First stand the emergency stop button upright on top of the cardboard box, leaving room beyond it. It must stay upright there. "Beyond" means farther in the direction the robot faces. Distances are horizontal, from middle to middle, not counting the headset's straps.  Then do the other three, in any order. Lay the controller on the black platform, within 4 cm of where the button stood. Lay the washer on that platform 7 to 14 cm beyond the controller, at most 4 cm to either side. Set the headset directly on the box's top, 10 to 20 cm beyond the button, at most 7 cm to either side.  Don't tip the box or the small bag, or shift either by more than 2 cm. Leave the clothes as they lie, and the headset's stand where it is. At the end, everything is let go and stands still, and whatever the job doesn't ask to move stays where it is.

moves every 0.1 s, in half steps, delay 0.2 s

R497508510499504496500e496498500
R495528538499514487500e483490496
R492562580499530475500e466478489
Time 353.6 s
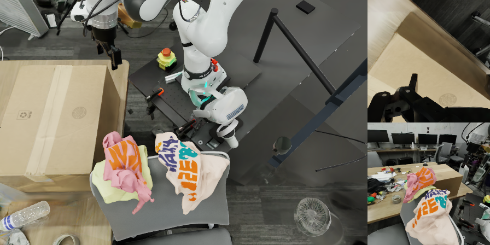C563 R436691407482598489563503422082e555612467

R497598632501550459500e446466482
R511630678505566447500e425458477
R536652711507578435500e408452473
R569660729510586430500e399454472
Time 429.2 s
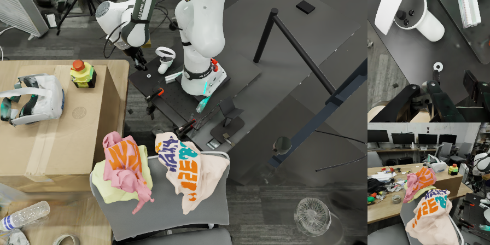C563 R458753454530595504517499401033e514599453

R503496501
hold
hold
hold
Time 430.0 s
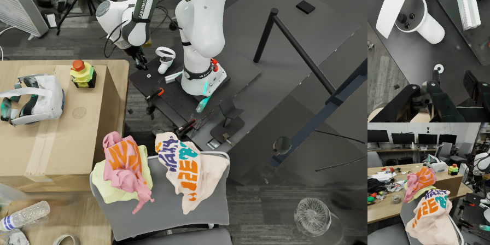C563 R459753454530595505516500401033e516599454

hold
hold
hold
hold
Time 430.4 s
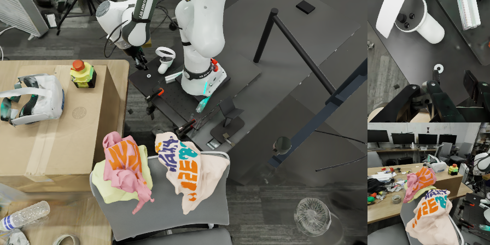C563 R459753454530595505516500401033e516599454

hold
hold
hold
hold
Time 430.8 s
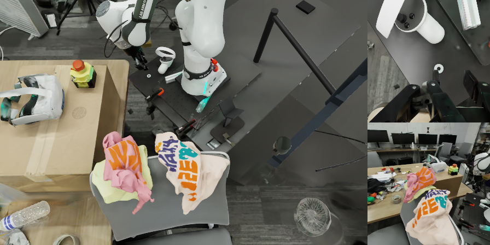C563 R459753454530595505516500401033e516599454

hold
hold
hold
hold
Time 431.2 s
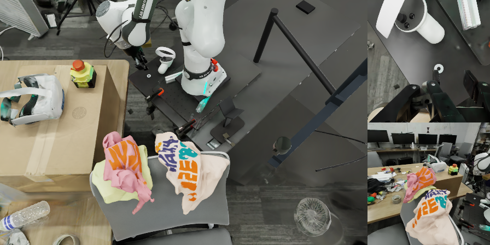C563 R459753454530595505516500401033e516599454

done
